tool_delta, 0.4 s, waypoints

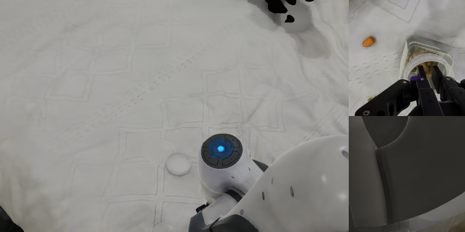R 120 915 426, 13 98 14, -91 17 -38, 15. Camera 1011, 0 79 61, 100 0 0

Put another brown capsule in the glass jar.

R480480447498501498501
